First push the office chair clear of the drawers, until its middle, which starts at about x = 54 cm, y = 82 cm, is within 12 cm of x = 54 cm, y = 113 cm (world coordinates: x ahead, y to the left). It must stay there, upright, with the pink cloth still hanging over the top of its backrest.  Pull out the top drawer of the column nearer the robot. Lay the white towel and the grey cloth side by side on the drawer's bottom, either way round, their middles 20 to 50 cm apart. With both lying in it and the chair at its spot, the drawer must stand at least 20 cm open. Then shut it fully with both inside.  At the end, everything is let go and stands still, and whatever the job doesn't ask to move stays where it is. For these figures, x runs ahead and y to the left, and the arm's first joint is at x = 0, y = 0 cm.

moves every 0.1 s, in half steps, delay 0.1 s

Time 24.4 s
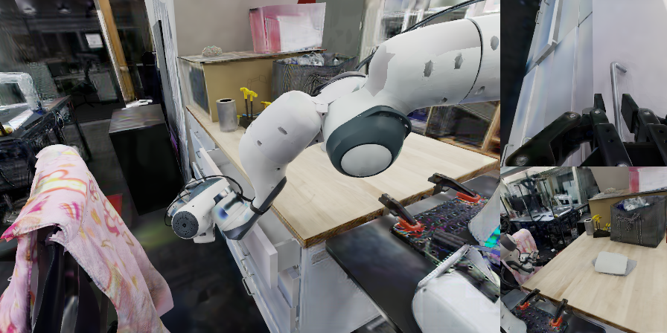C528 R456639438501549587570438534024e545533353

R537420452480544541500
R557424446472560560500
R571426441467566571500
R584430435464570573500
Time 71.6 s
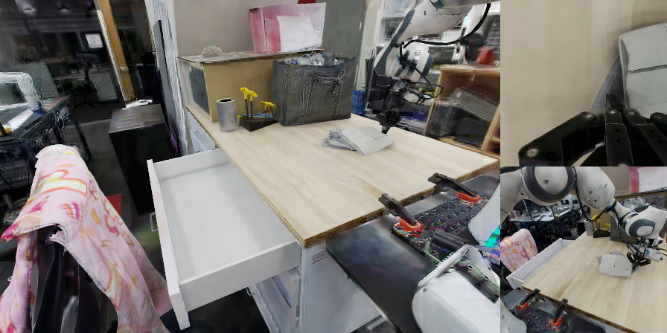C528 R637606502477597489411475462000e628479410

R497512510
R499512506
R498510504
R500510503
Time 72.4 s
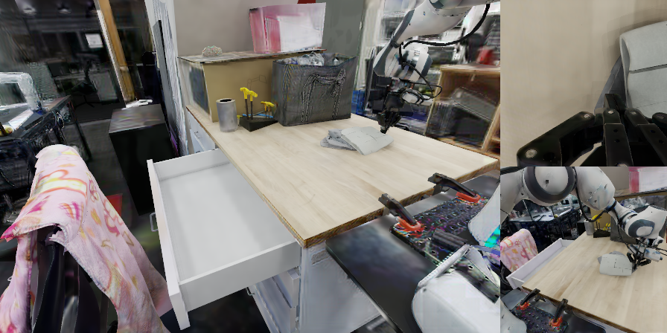C528 R636606503477597491411475462009e628479410

R482512488497498507538
R483504487496498508528
R483502487496498508518
R485500486494498509509
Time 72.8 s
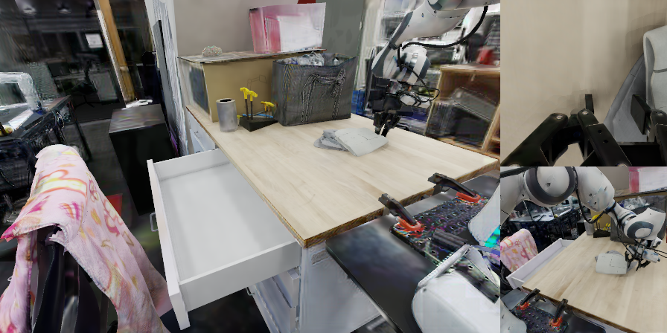C528 R633608503475596490411473462047e628480411

R486500483494498509500
R483500480494498512500
R483500480493496510500
R486500481494496509500
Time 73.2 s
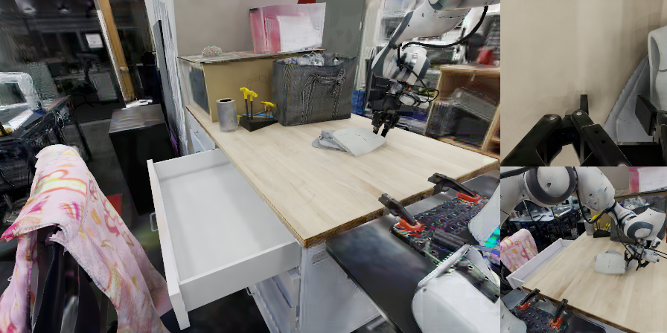C528 R632608503473596491412471463052e628480410

R489502481495496506500
R490502483495496506500
R490502483495496506500
R490502483495496506500
R490502483495496506500
R492502481495496506500
R495494486501492494500
R499488488506488481500
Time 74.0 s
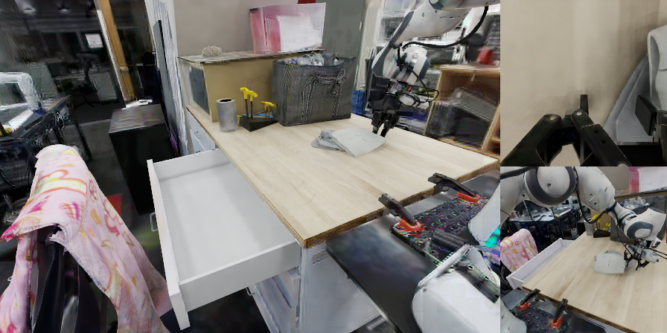C528 R632607502472596490412471463052e628480410

R503480490512484469500
R509472489514482458500
R504468478510486463500
R498464470508492470500
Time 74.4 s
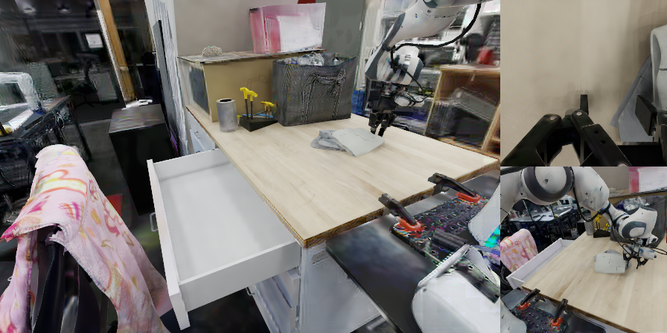C528 R631608505484599496411484457052e623478410

R495466462504496478500
R497468458500498483500
R497470458499498486500
R496470461499498488500
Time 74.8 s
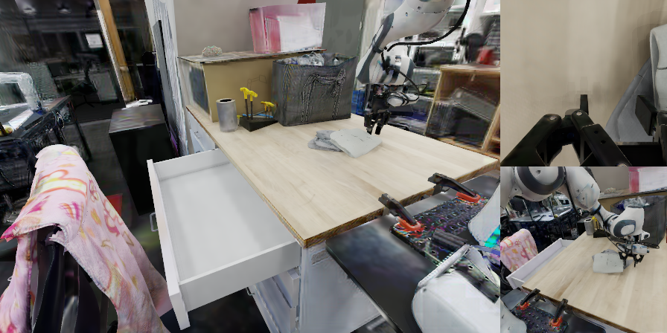C528 R627607505493600500411494455052e617474408

R498470462499498491500
R499470464499498491500
R498470467499498491500
R498472467499498491500
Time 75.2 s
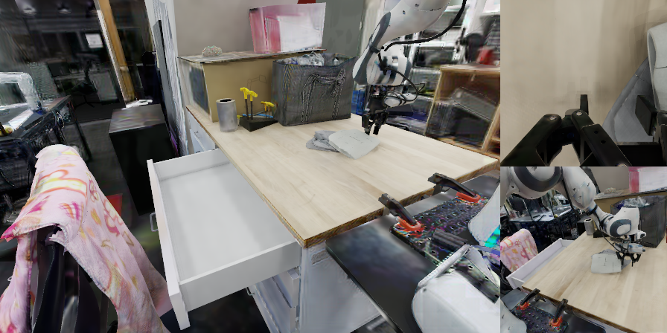C528 R625606503495600501411496454052e614472407

R502472469499498491500
R506474471499498491500
R510474473497500492500
R514474475497500492500
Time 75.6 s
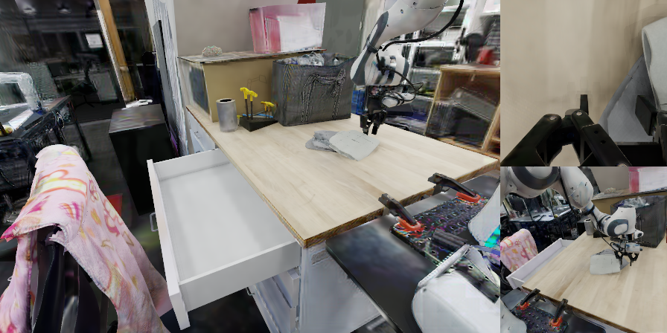C528 R623606502497600502411498454052e613471406

R515476477498498494500
R515476477496498495500
R511478477
R507482483
